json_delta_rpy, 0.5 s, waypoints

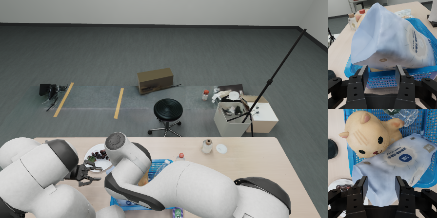R 280 199 275, 14 7 -99, -98 -11 -14, 40. L 277 358 178, 16 -91 -38, -98 -11 -15, 39. Camera -74 1 1110, 68 4 -73, 8 -100 2

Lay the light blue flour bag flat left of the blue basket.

{"right": {"position": {"x": 4.1, "y": -8.3, "z": -19.1}, "rotation": {"roll": -0.5, "pitch": -0.2, "yaw": -0.4}}, "left": {"position": {"x": 6.1, "y": -15.0, "z": -17.7}, "rotation": {"roll": -0.6, "pitch": -0.3, "yaw": -0.6}, "grip": 0.47}}
